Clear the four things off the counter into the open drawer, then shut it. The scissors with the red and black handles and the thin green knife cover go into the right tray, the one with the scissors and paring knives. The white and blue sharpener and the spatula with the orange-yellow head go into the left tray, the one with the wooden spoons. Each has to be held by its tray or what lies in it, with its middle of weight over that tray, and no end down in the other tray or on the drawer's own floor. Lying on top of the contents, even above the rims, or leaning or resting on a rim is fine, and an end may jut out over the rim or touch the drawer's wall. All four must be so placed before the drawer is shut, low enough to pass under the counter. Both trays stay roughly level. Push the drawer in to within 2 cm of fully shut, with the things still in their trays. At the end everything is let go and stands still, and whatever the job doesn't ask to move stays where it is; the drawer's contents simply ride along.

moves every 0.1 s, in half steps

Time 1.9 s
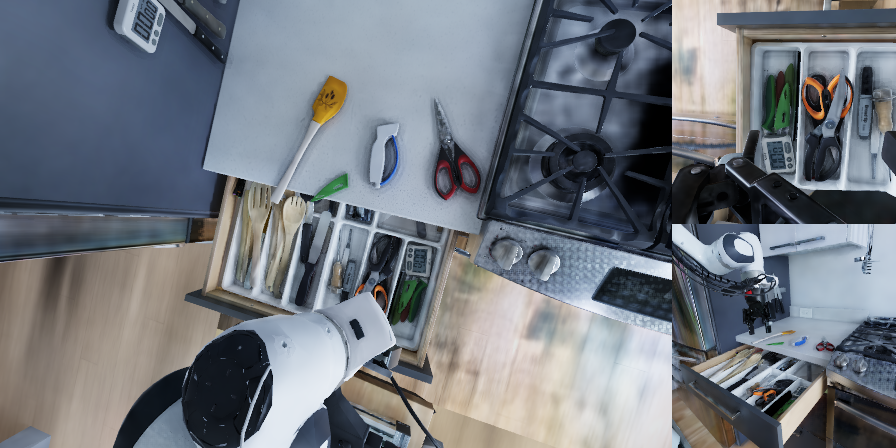C601 R487628201517595475405522523088e441519112

R513508526504496502462
R526514553508492504462
R528516555508492504465
R538518567508488507475
R545520579509486508484
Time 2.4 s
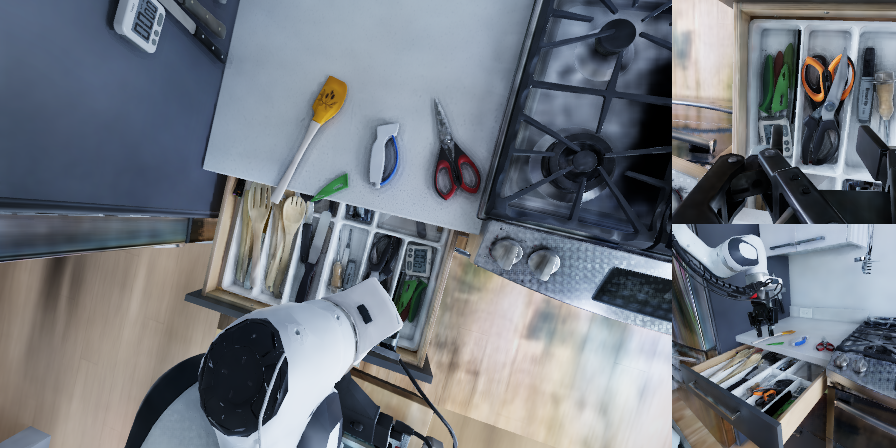C601 R490630208517597481404520520054e443519116

R550520590511486507493
R542516576508488507500
R542518579509488508500
R543518583509488508500
R547520593513486510500
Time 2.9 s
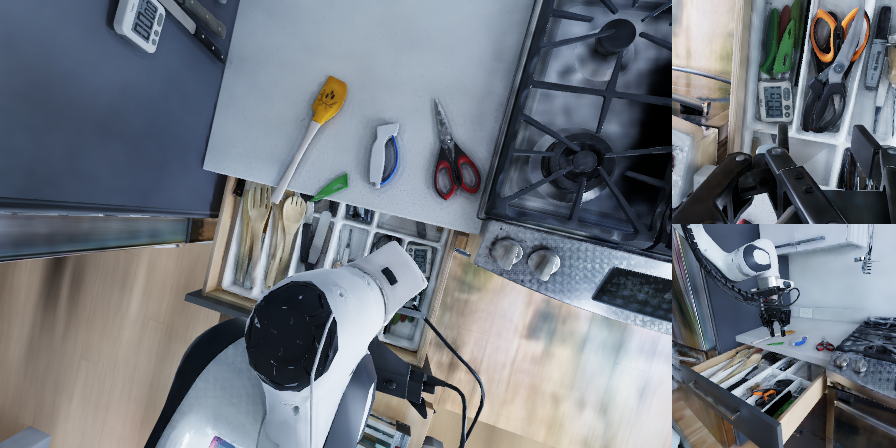C601 R497634222515598488402517514050e448520126

R541516577509488508500
R542518579509488508500
R546520584512488509500
R549520594513486510500
R543516578511488507500
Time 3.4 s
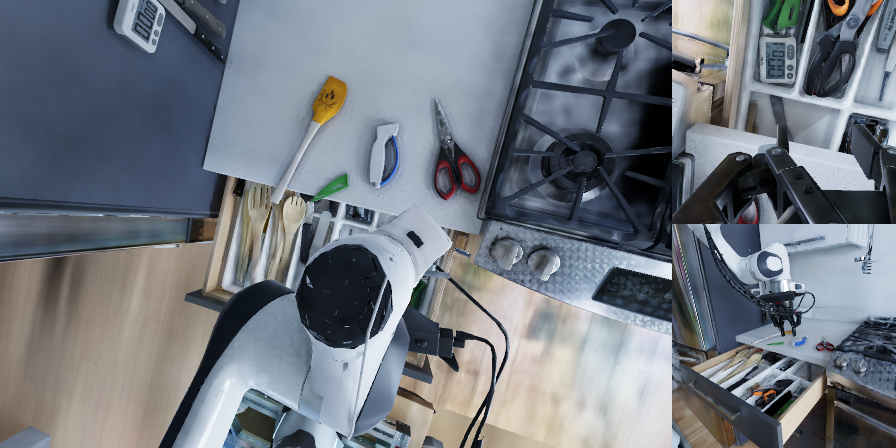C601 R503638235512599496401512507050e453522137

R545518579511488507500
R547520585512488509500
R550520593513486510500
R545516579511488507500
R547518583511488507500
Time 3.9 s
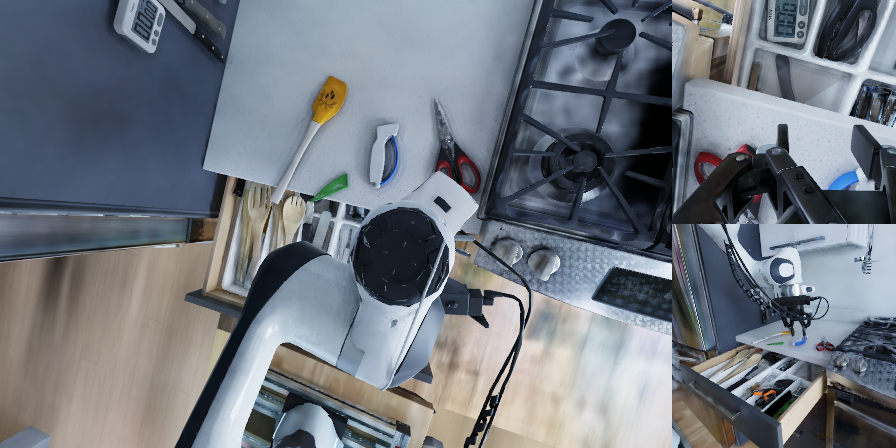C601 R509641248509600503400509501050e458526147

R548520587511486507500
R550522596513484507500
R544518582512488506500
R546520584513488507500
R545520589513486507500
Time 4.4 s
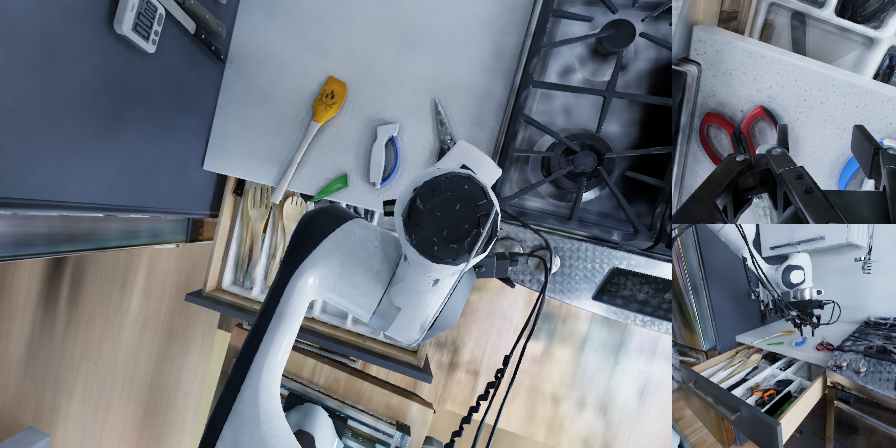C601 R516645260505599510400506495050e464532156

R547520598515484509500
R541516585513486507500
R542518589513486507500
R541518587513488507500
R541516587513488507500
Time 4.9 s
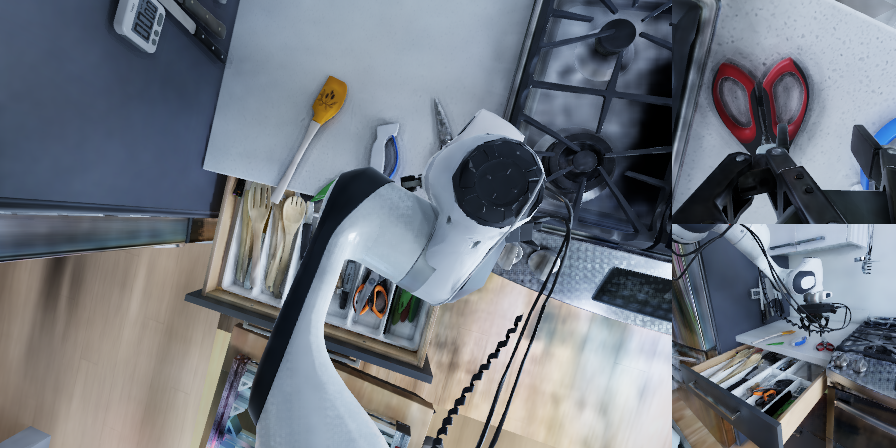C601 R522649273501599516401503488050e470539164

R537514580513488507500
R532510566511490507500
R526506556509492508500
R521504550508492507500
R516502543508492507500
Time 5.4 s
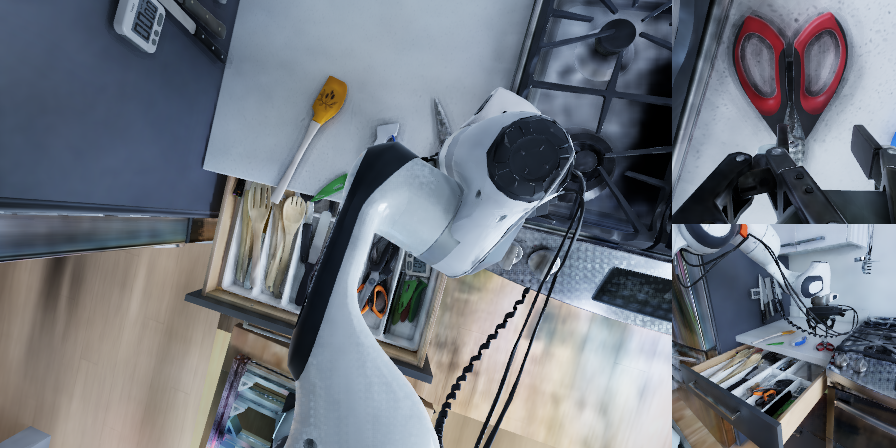C601 R527651282499598521401503484050e475546169

R513500536505492506500
R512500531505494506500
R511498530505494506500
R509498528503494508500
R510498525503494508500
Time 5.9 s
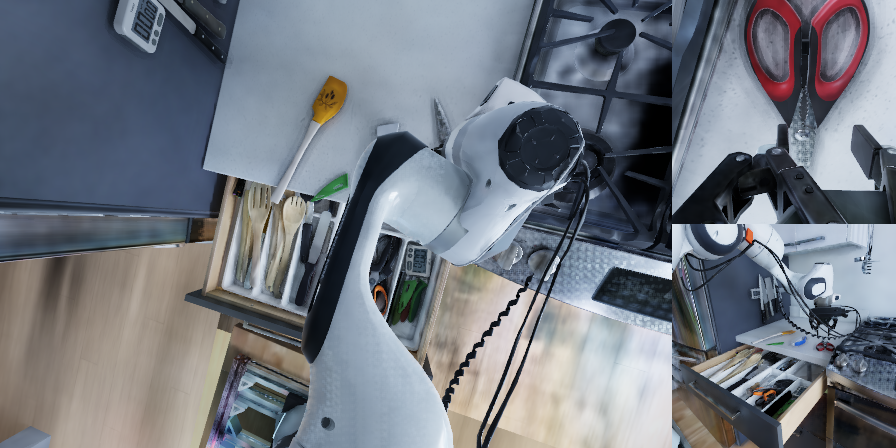C601 R529652286498597523402503482050e477550171

R508498519502494506500
R505496516502494506500
R503496510502496506500
R502494509502496506500
R501492507502496506500
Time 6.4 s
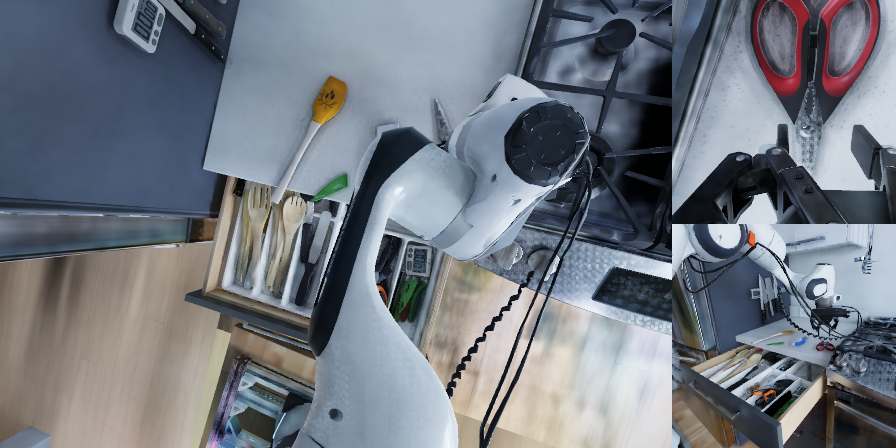C601 R529653288498597524402502481050e478551172

R501492507502496506500
R501494507
R501498504
hold
hold
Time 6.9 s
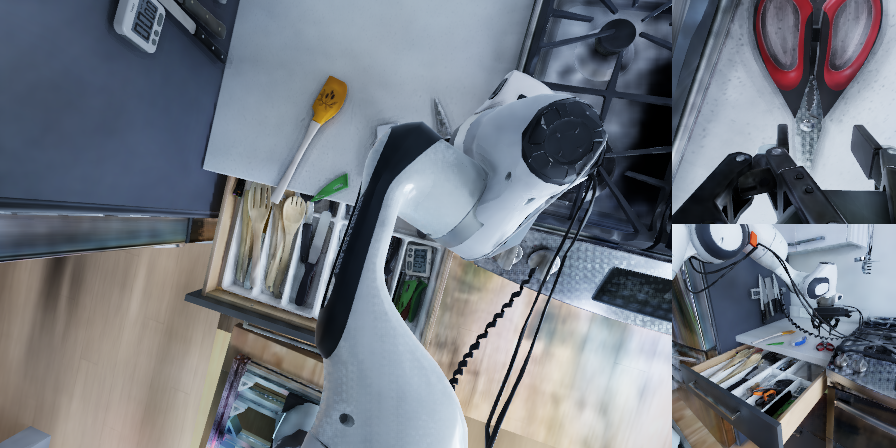C601 R530652288495597524402500479050e479552172

hold
hold
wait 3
R497512525
R494528551503498500500
R494528551
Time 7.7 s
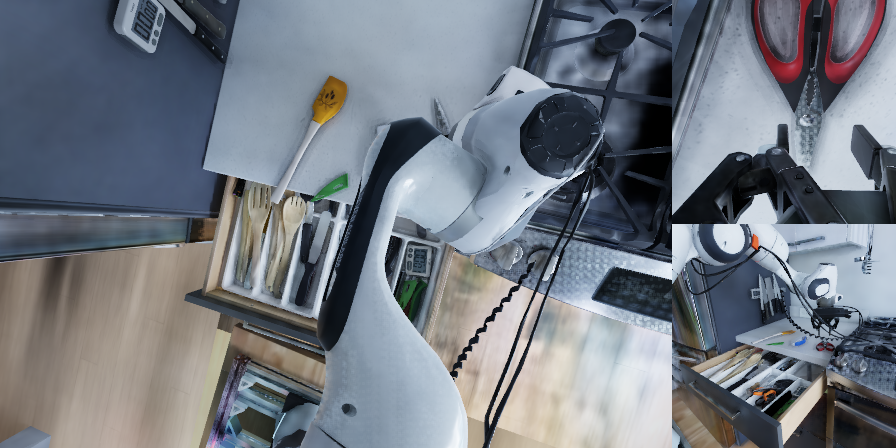C601 R529653291494597525402500479050e479554174

R495546555
R496556554503500500500
R499552547
R501546537
R502534529
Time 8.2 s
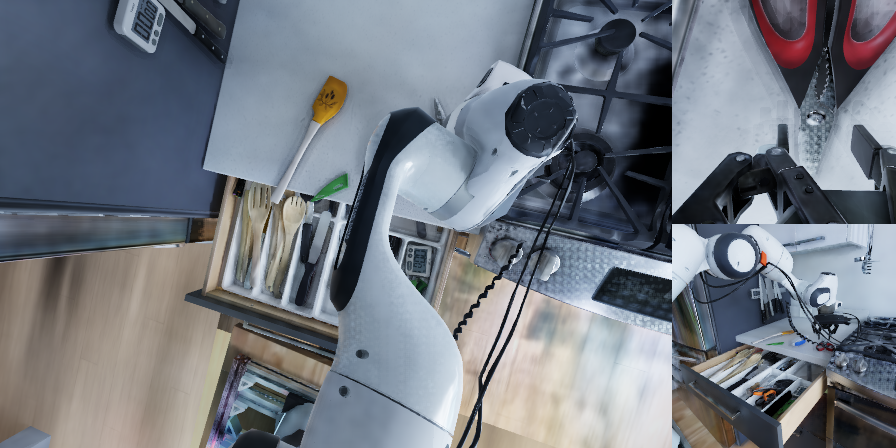C601 R527662298492596526403498477050e481563179

R503522523
R502514519
R502510516
R501506514502502496460
R501506512502502496460
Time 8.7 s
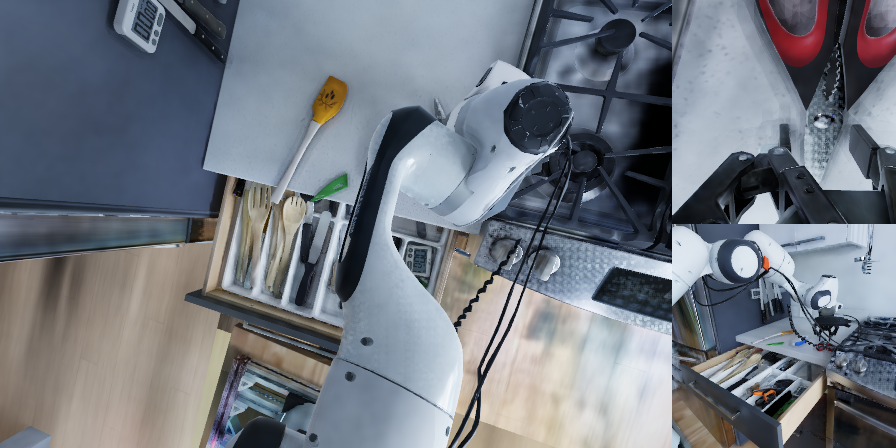C601 R528664299492596526403498477043e482565180

R500506510502502496460
R499508508502502496463
R498510507500502497472
R498510507499502496477
R498510507499502496477
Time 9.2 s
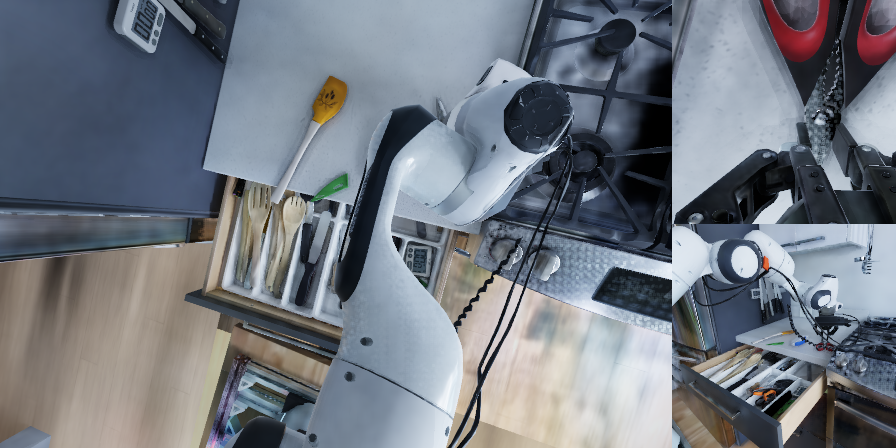C601 R528664300492596527403498477024e482565180

R499510506499502496477
R502510503
R504510499
R506510498
R506510498
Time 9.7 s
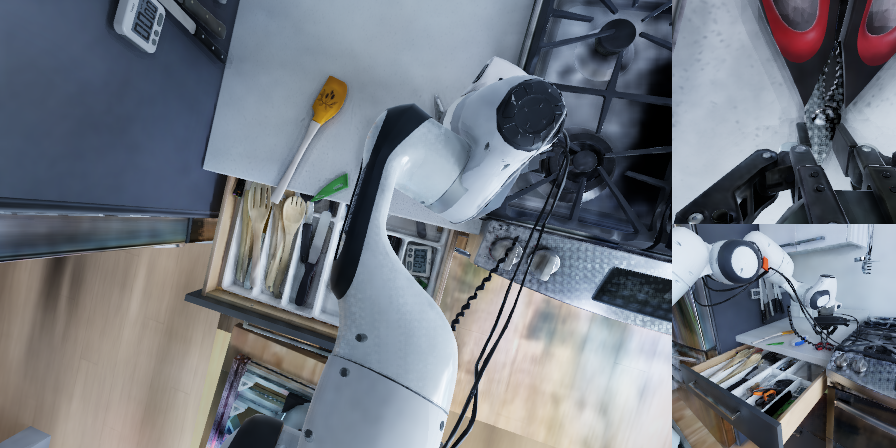C601 R527664301493596527403499478024e481565180

R505482493
R504454492
R504420492
R505388491
R505398483
R503422478
R503452475
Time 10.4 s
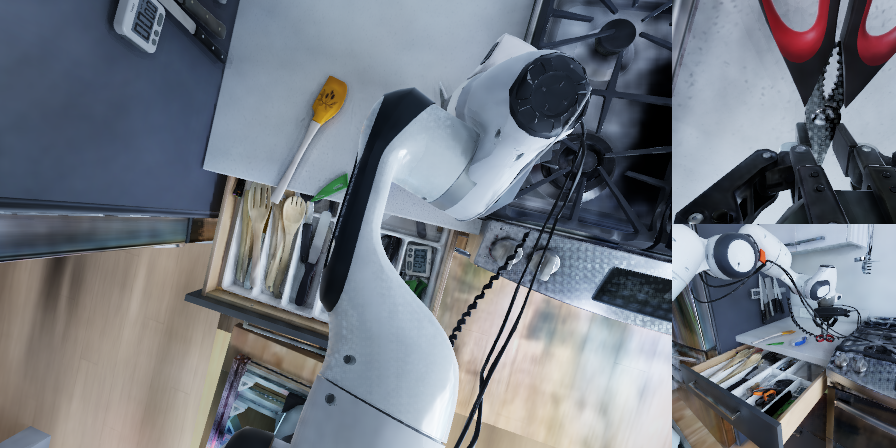C601 R527653303494595529402500478024e480562179

R505472473494500499490
R505480473494500499490
R505480473494500499490
R503480475
R501480479
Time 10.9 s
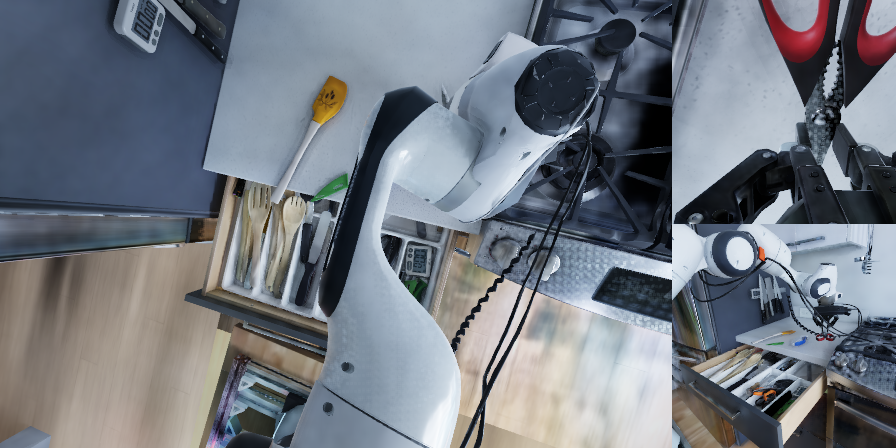C601 R528651301494596527402500478024e480561178

R499486486
R497494490
R496500495
R497504500
R498504504
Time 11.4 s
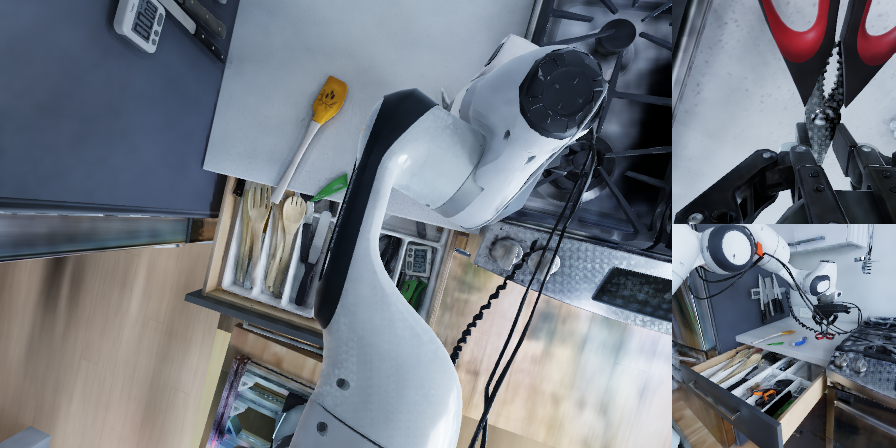C601 R527649299494596526402500478024e479559177

R501502507
R501500507
R502500509
R502500509
R502500509
R502500509
R502500509
R502500509
R503500508
R502502506
R504502505
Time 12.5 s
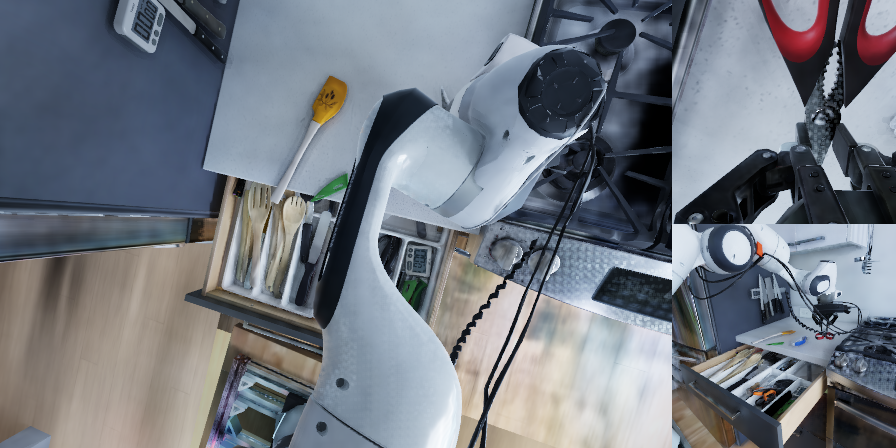C601 R527649299494596527402500478024e479558177

R502504503
R502504503
R484504480501504502490
R464504454500508503490
R449502436498508504490
R435496411497510505490
R426488396498510507490
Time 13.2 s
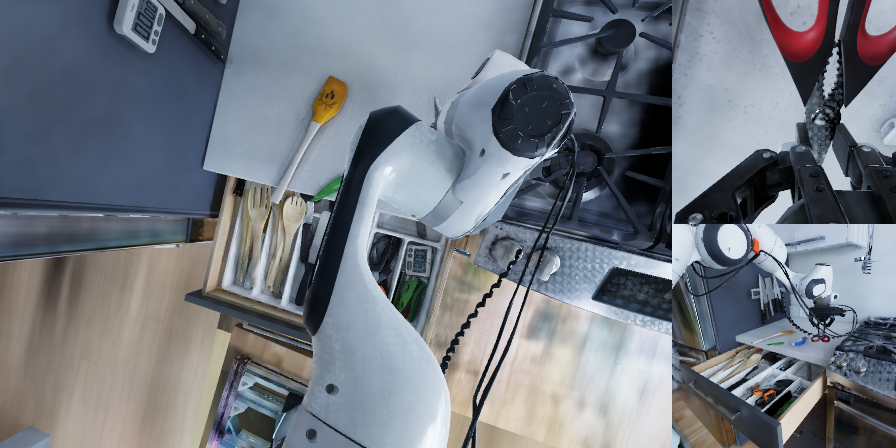C601 R523652296495596527402500482024e477554175

R423484385498512507490
R435484398499510506490
R436486395499512506490
R433488392501512507490
R428490386499514508490
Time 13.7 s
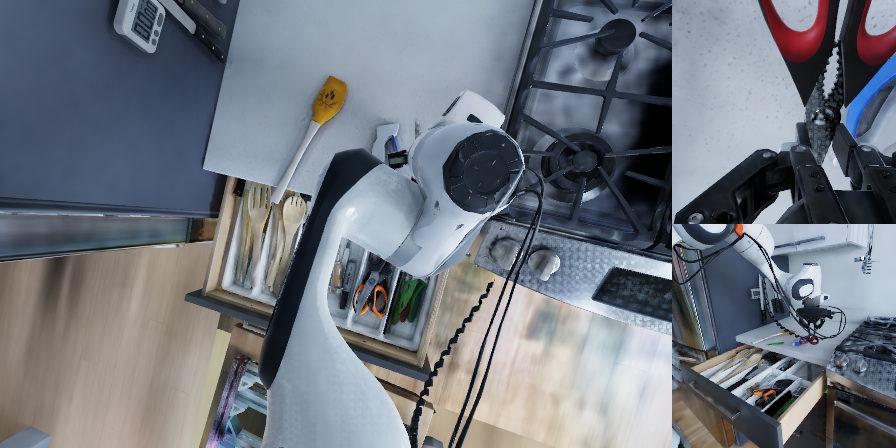C601 R513651284494596528401498487024e472542166

R442490401501512507490
R442488398499512506490
R440488395499512506490
R434490387501514507490
R445490404501512507490
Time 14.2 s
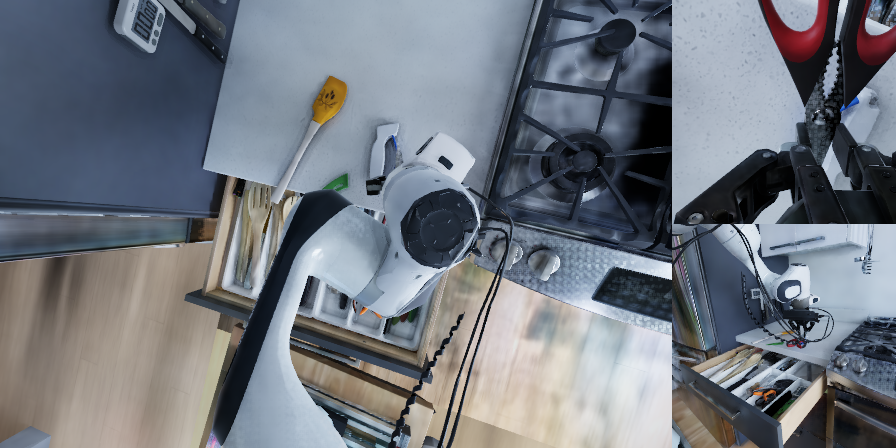C601 R503651272493596528400495492024e466534158

R444488399499512506490
R444488396499514506490
R438490389499516506490
R449490403501514504490
R448490401501514504490
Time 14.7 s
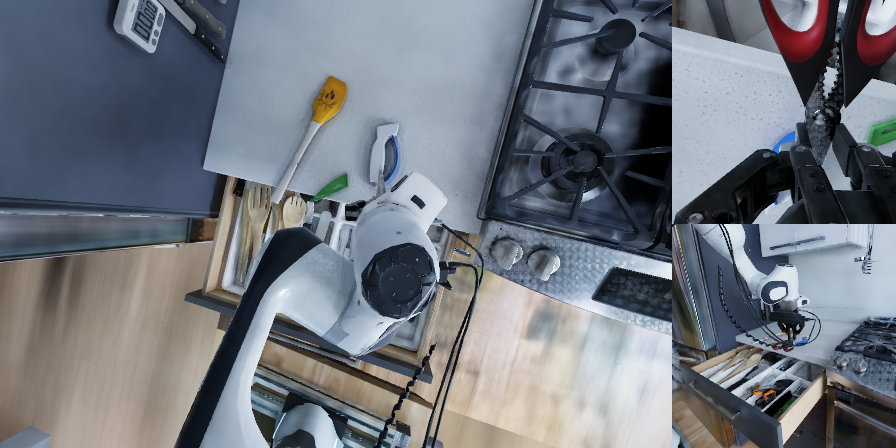C601 R493651260492596528400493497024e460528150

R445488398501514504490
R439490390502516506490
R450490404501514504490
R448494401501514504490
R446498400501516504490
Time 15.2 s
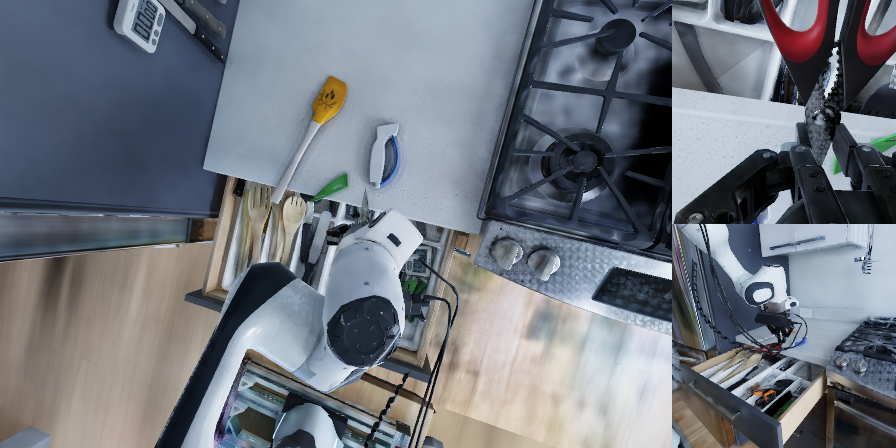C601 R485651249491596528401490503024e454524141

R440504395501516504490
R451502409502514503490
R454514409502516503490
R455526411501518504490
R451540406502520506490
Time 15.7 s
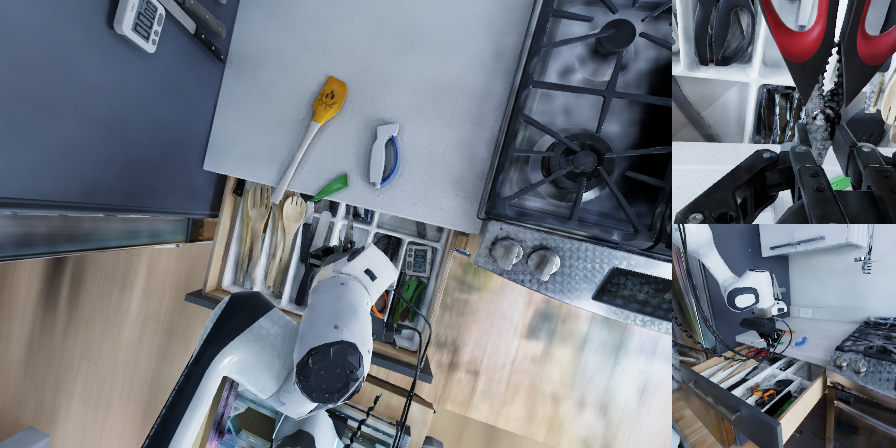C601 R475655237491595529401487511024e449521135

R463532420501516504490
R473546430501514504490
R482558438502514503490
R484574441502514503490
R490566449501510502490
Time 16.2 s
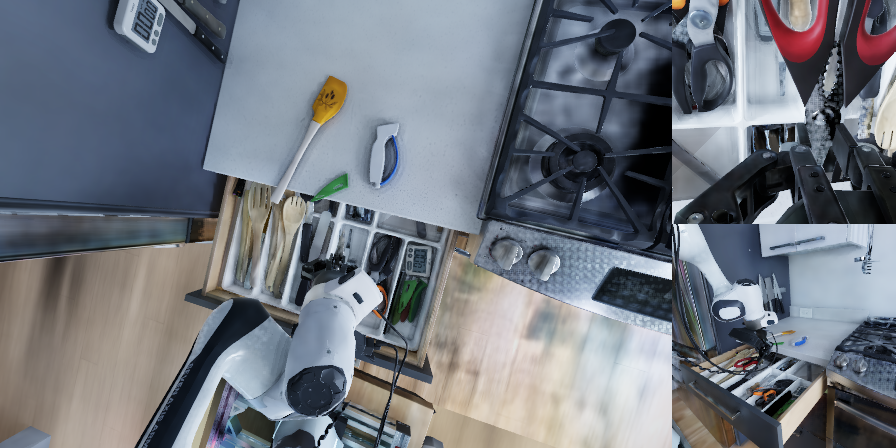C601 R469664229490595531403483520024e448522137

R498578458498508501490
R504586469497508500490
R507590477499508498490
R509580483
R511574489
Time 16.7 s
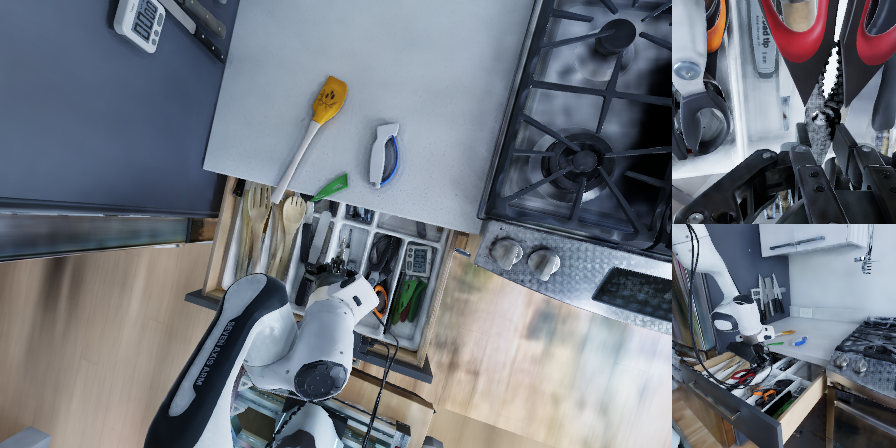C601 R467677226490595531405482524024e451526148

R514562489
R517554489
R520544487
R520534487
R520528484
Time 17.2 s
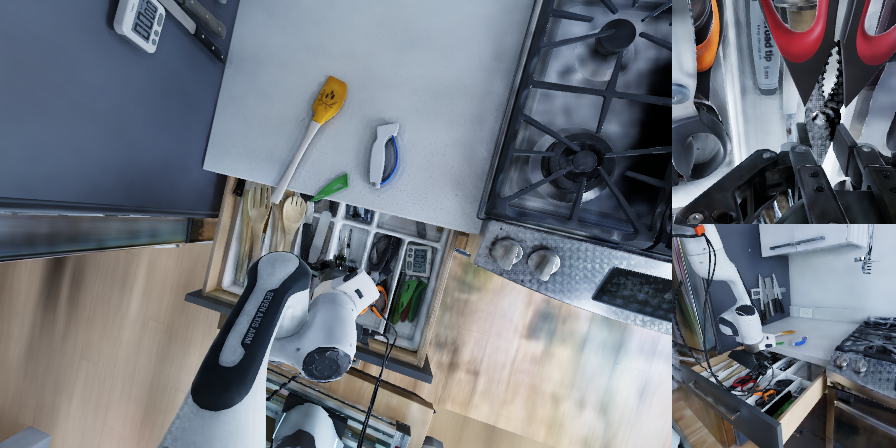C601 R466686227489594531405481524024e455531158

R519524482
R518522481
R520522480
R521522478
R521518478
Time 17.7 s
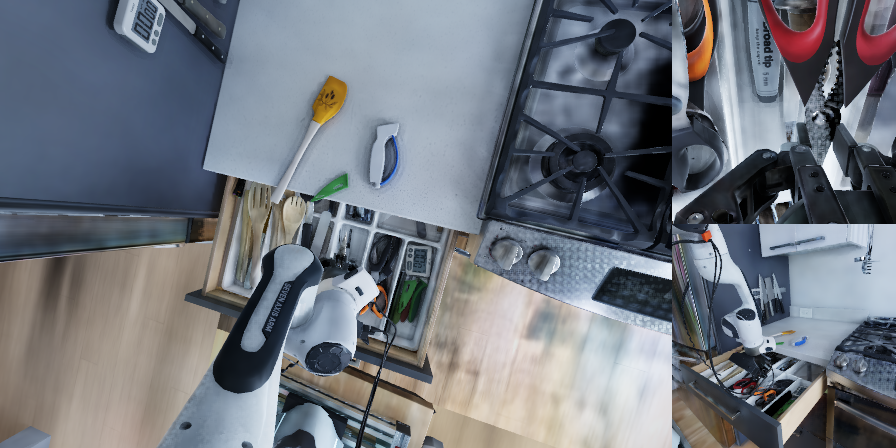C601 R466689227489594531405481524024e457534161

R524512479498502497515
R521508478498502497515
R521504478499502496515
R520502477498502494508
R520504477
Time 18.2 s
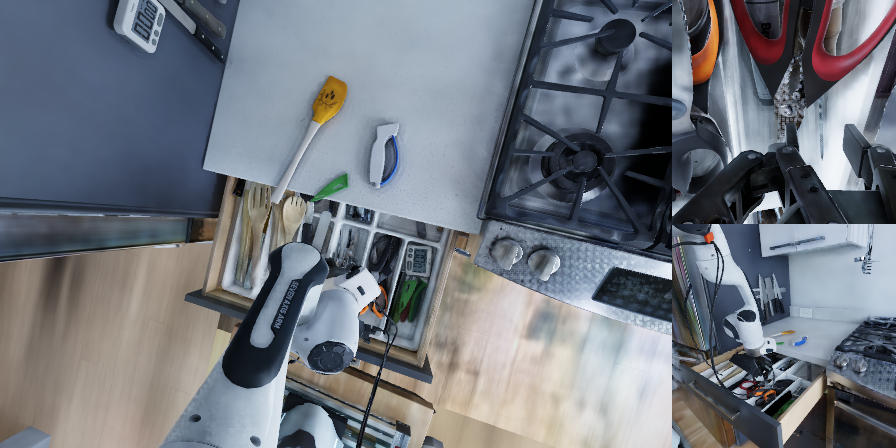C601 R467690227489594532405481524039e457534162

R515502478
R509502483
R502502486
R497500490
R495498494
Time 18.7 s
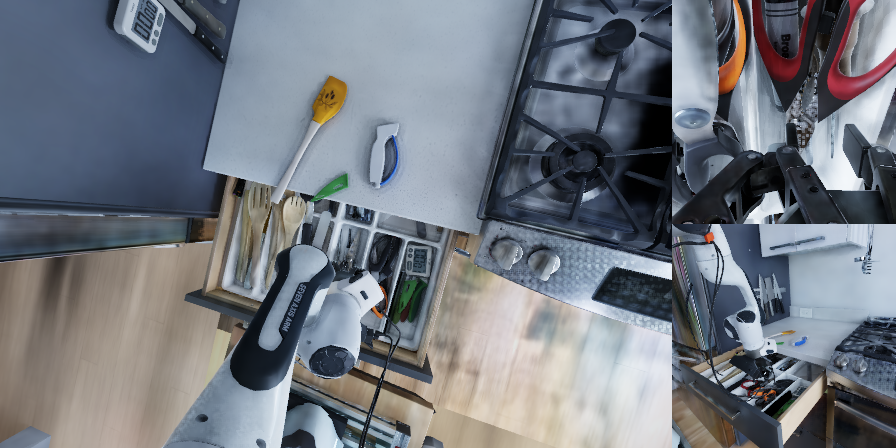C601 R469691225491595531405483525039e457534162

R496498498
hold
hold
R503496500
R501496502
hold
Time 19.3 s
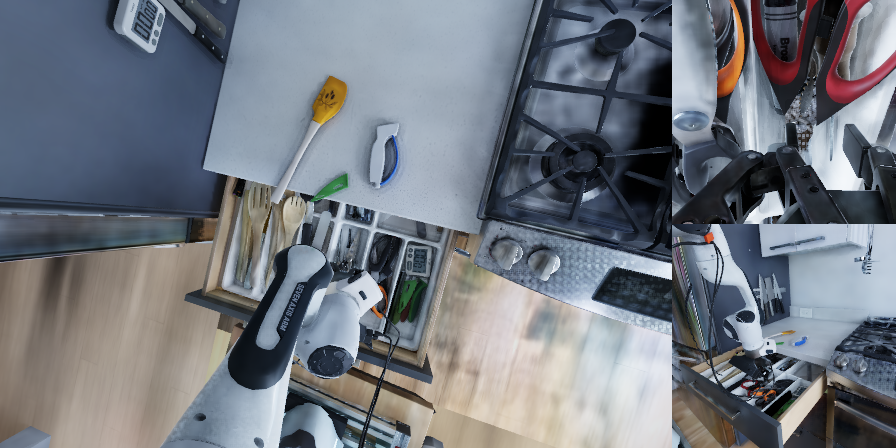C601 R469691224492595530404484525039e457534162

R498496501
R498496501
R498496501
hold
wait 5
R499466498500500503540
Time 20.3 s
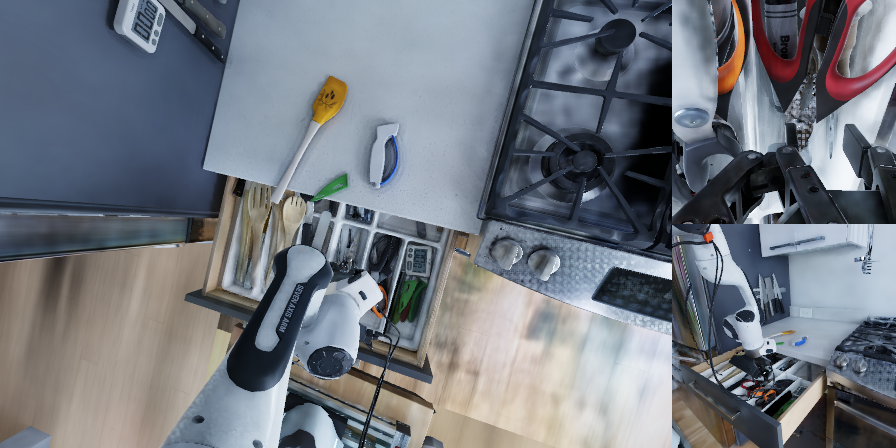C601 R469690225492595530405484525040e457534161

R498458501498500501540
R498426501498498501540
R496432498500498500536
R498426501498496501528
R496430498494494502519
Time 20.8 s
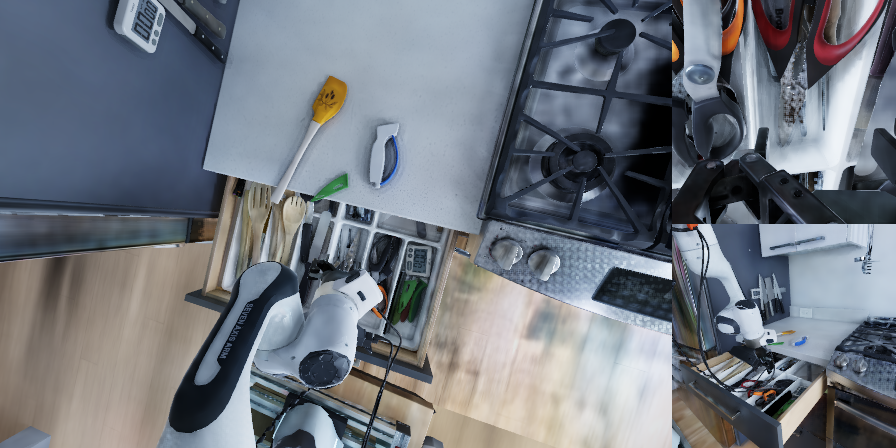C601 R470680227493595530404485525081e453528152

R502410509487492500510
R511400527483492498500
R509418521483494498500e487474431
R521412540481492495500
R529426553481494495500
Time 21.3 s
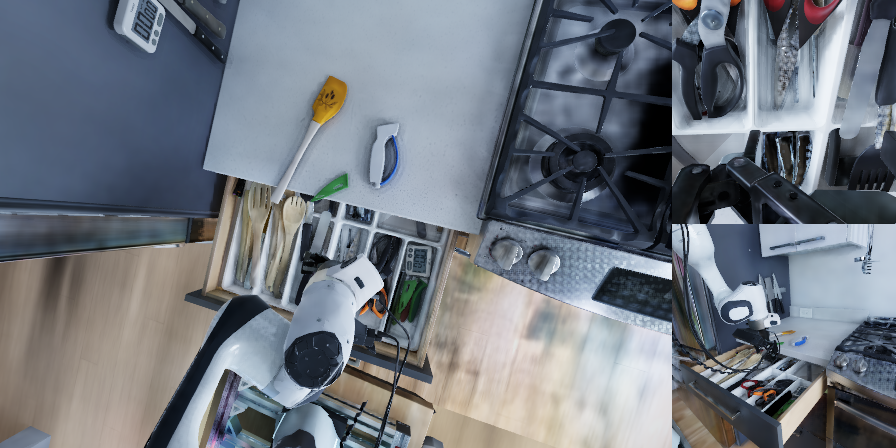C601 R472664233494597523403489521087e450523140

R537440570481494495500
R543456578482494496500
R548476584482494496500
R553492590482494496500
R555504596479494496500
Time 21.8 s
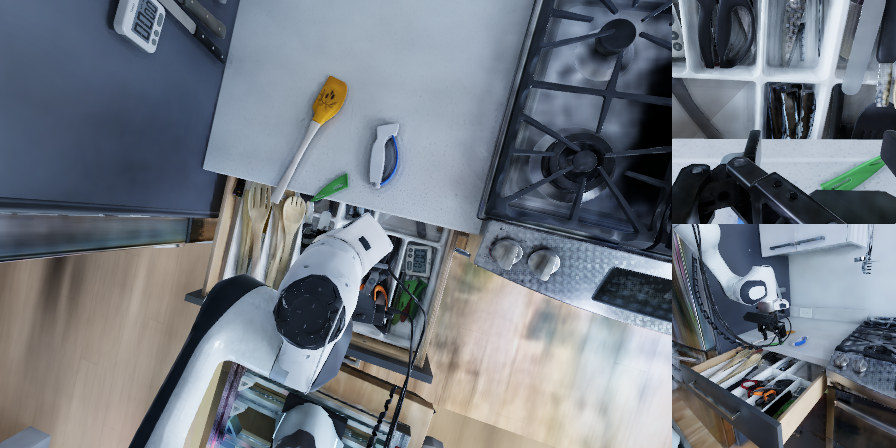C601 R477652246496599517402493519087e452524142

R558514599479494496500
R559520604481494495500
R560524605482494496500
R560528605483494495500
R560530605483494495500
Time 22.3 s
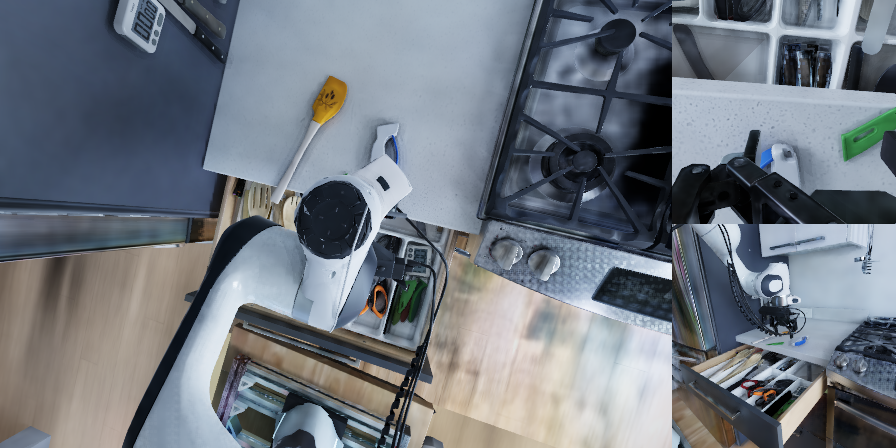C601 R484651262497599510401495516087e457530154

R558532599483494495500
R548532577485496494500
R543534568485496494500
R540532557485496494500
R538530552488496494500
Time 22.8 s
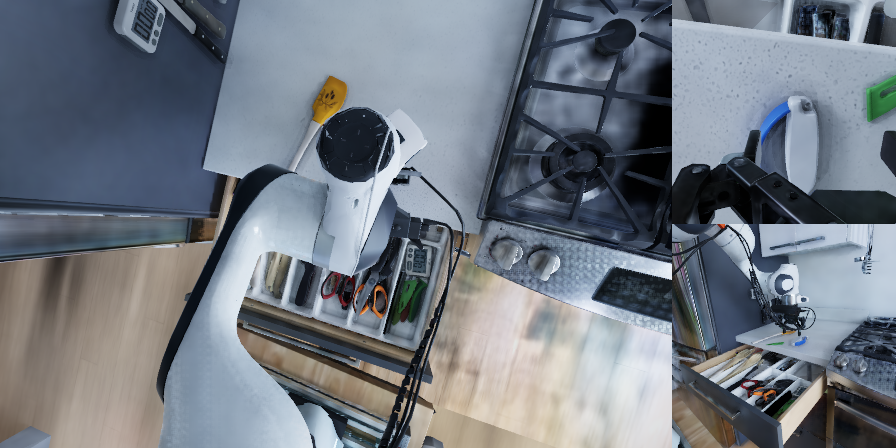C601 R490652275497600506401497514087e461538165

R537528547488498494500
R535528538488498494500
R532528531488498494500
R529526528491498495500
R528526526491498495500
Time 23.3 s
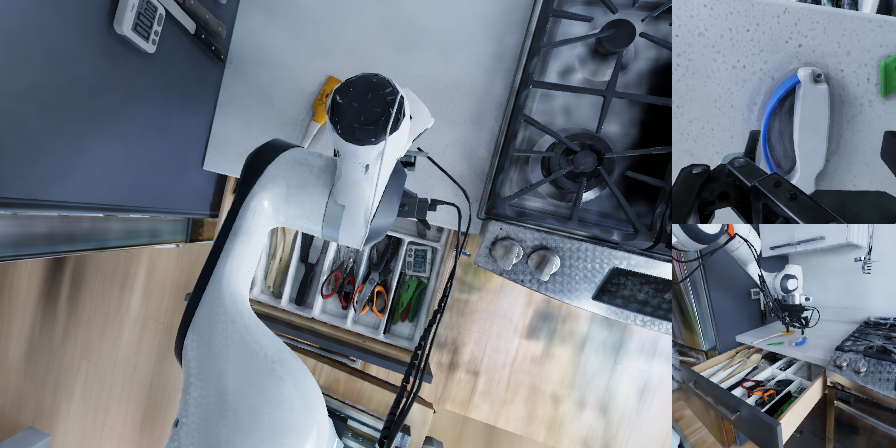C601 R492653281498600504401497513087e463542170

R529526523491498495500
R529526521489498493500
R525526516491498495500
R523526510491498495500
R522526505491498495500
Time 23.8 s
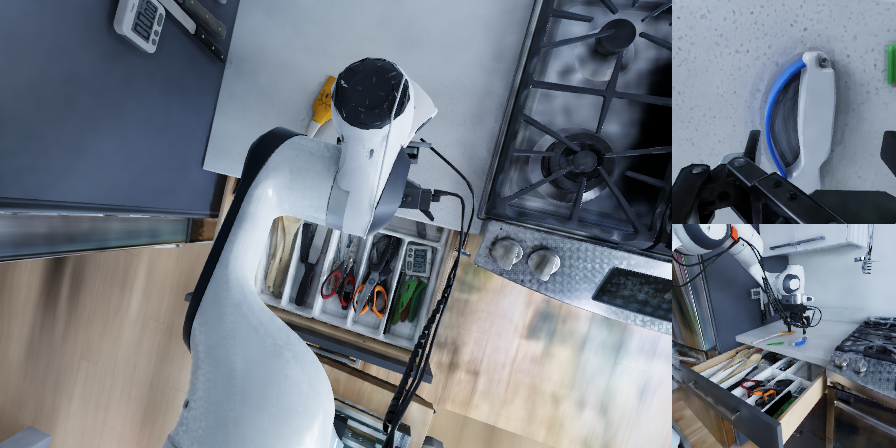C601 R493653283498600504401497513087e464545173

R521524504491498495500
R520524502491498495500
R520524502491500495500
R518522504493500495500
R512516506
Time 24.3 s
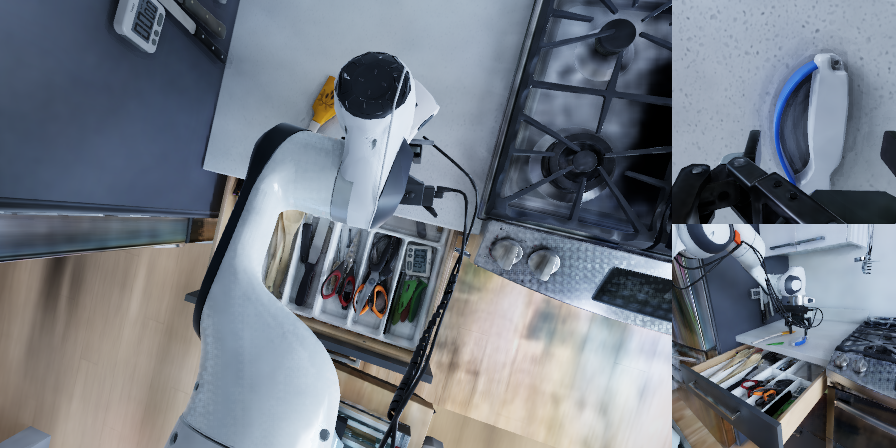C601 R495656283500600500401500512087e464547175

R505506503
hold
R499494498
R499494498
R499496496
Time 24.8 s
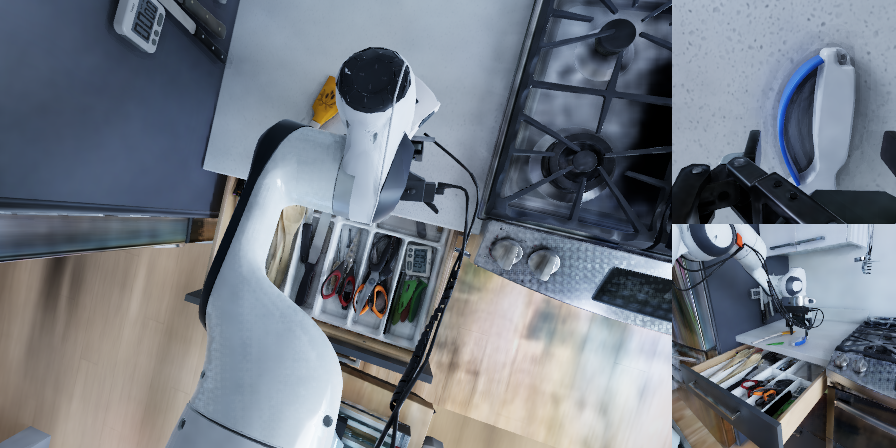C601 R496657284501600500401501513087e464549176

R499496496
R498498494
R498498494
R498498494
R498498494
R498498494
R498498494
R498498494
R499498496
R499498496
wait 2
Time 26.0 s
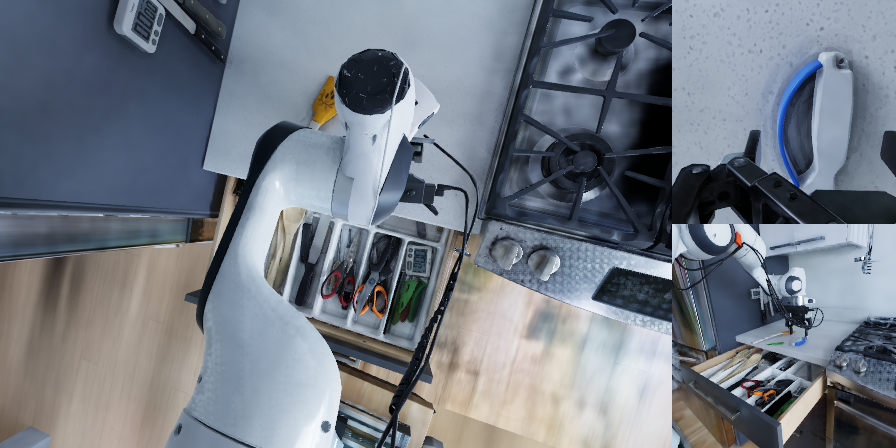C601 R496656283501600499401501512087e464548175

hold
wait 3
R504516515501496502500
R510532525501492502500
R509544528501492502500
R512554531501494502500
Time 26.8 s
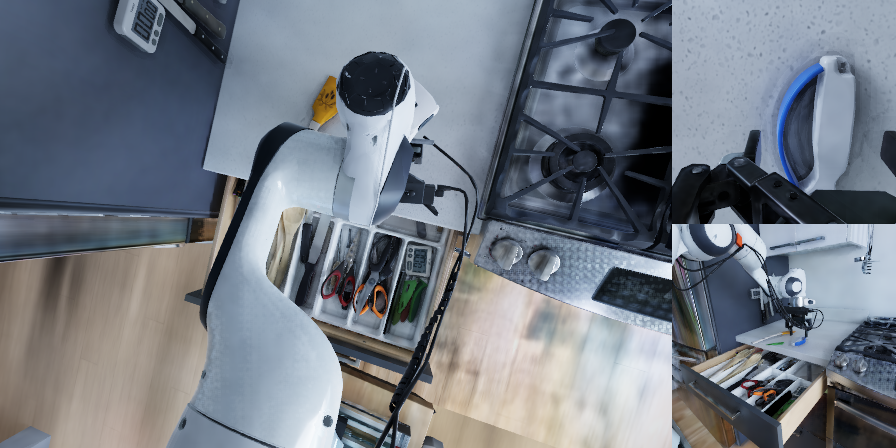C601 R496659283500600499401500512087e464549176

R512550531503494500500
R512542531503494500500
R511528530503494500460
R509518528504494499460
R511512527504494499460
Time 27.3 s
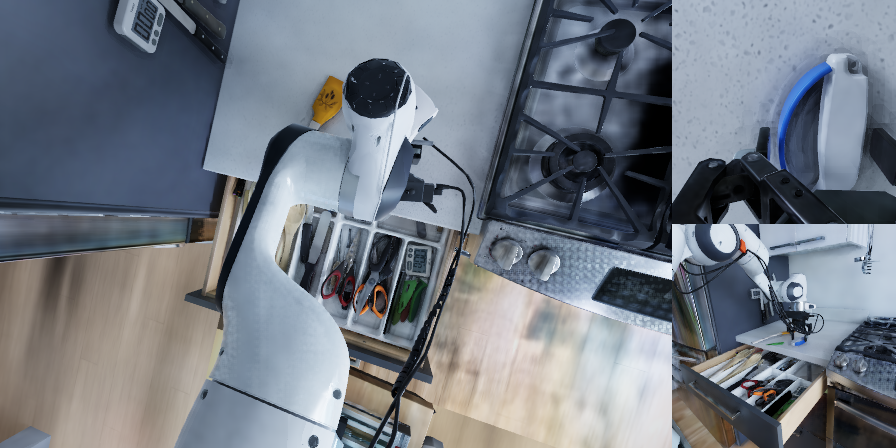C601 R496663284500600498401500512070e465552178

R510510525504494499460
R509510524503494500460
R509512524503494500460
R509510524503494500460
R509510521503494500460
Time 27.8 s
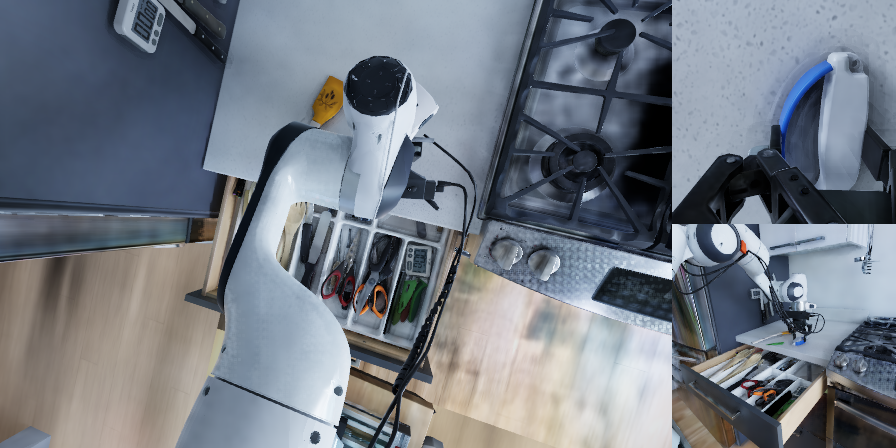C601 R496663286500600499401500511059e465552179

R507510515
R503510508
R502510503
R500510500
R498484491
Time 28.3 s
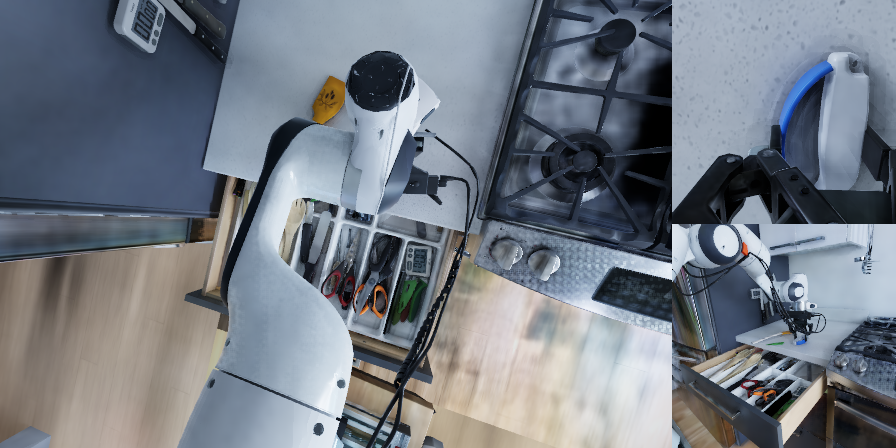C601 R497663287500600500400500509059e466553179

R496456482
R495422481
R495390481
R492400481
R490424477
R490456477
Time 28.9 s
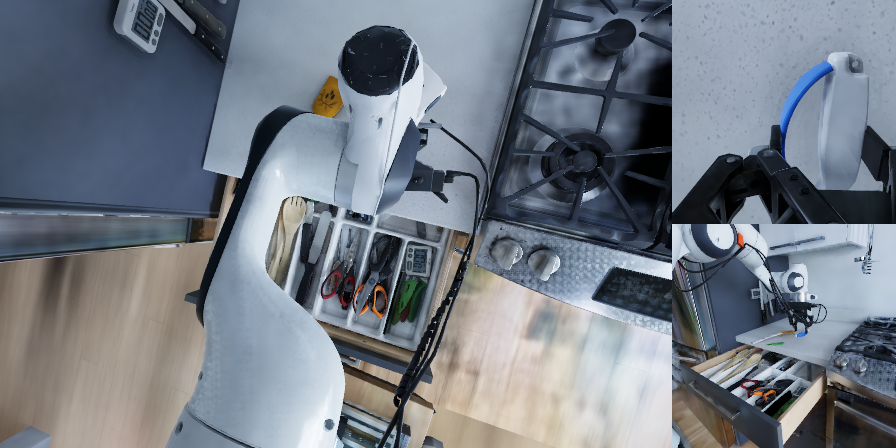C601 R498652288501600502400501509059e465550177

R490478477
R490484477
R490484477
R491484482
R490484485
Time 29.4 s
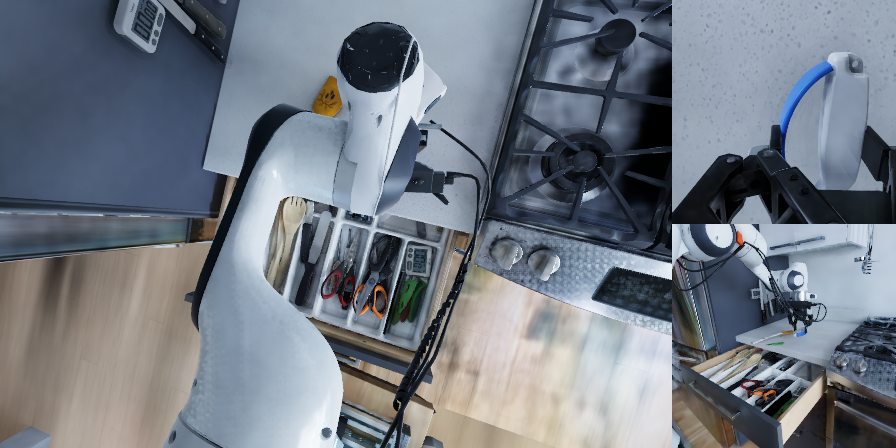C601 R497651286501600500400501509059e465549176

R493488488
R494494492
R495498497
R494502499
R497504502
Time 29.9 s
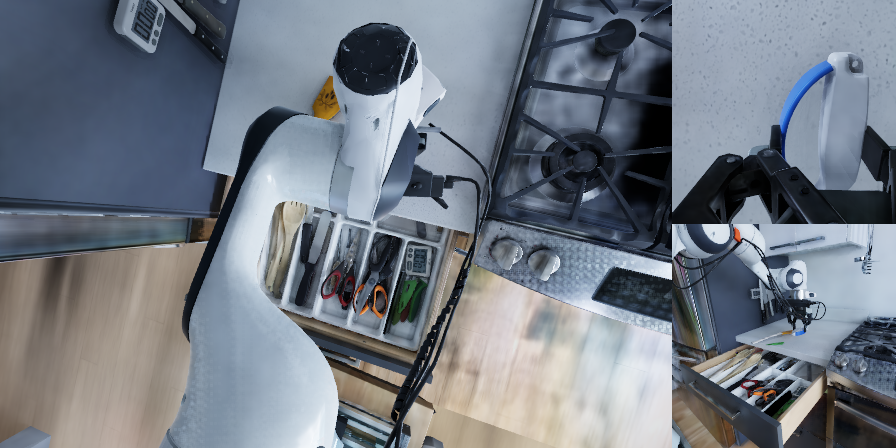C601 R497649285501600499400501509059e464547175

R498504504
R499502506
R499500506
R501500504
R502500506
R502500506
R502500506
R502500506
R502500506
R502500506
R502500506
R501500504
R501502504
R501502504
hold
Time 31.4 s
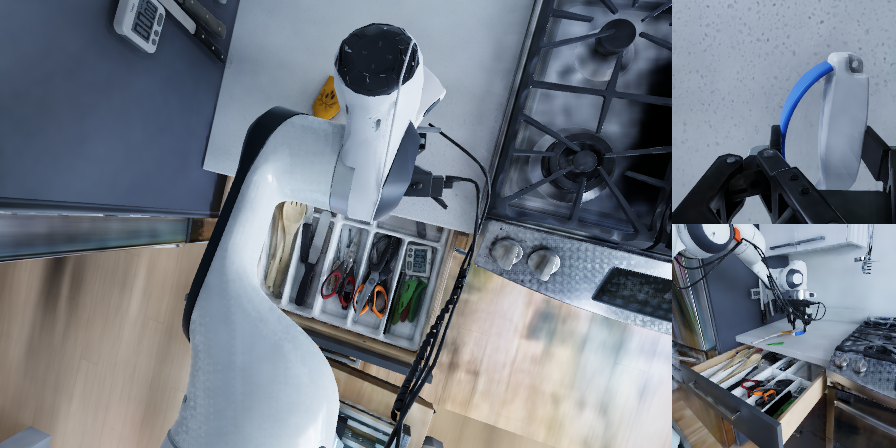C601 R496649285500600500400500509059e464547174

hold
R478504482502502499490
R456504461
R439504441502504499490
R425498421502506499490
R418490409503508498490
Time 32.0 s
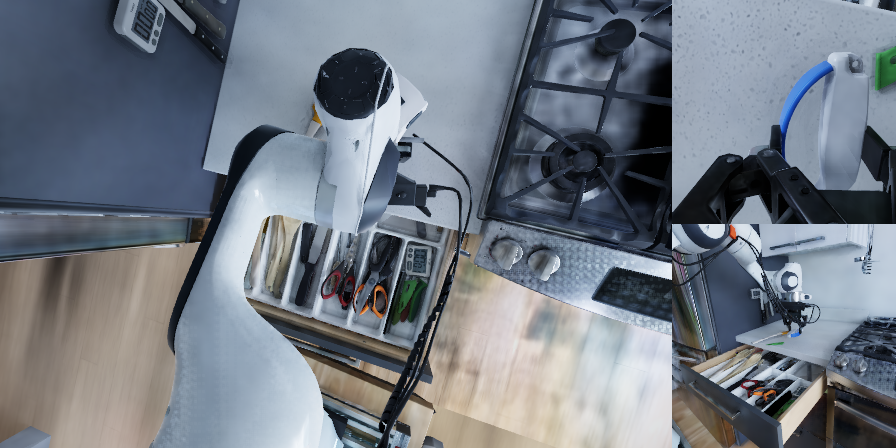C601 R489651282499600502400499508059e462543171

R416488400503510498490
R434488412502510496490
R434490409502510496490
R434490409503510498490
R427494404503510498490
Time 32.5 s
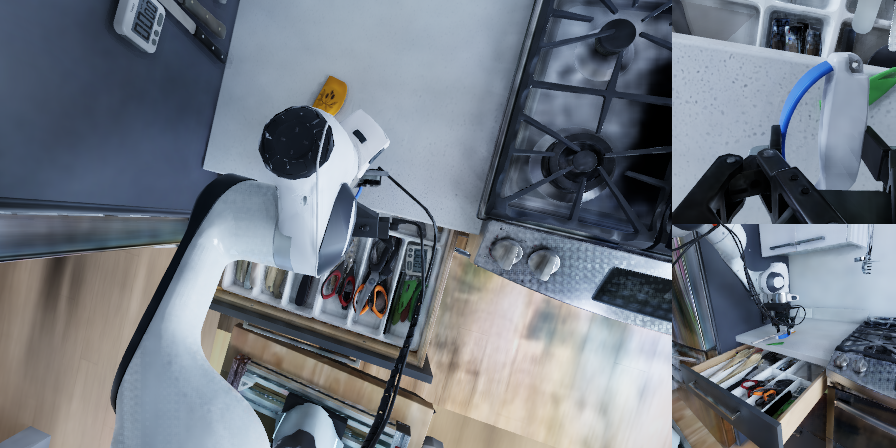C601 R477651271500600504401500510059e456534162

R442492416503508498490
R438492414503508498490
R436492413503508498490
R430492408503510498490
R441492419503510498490
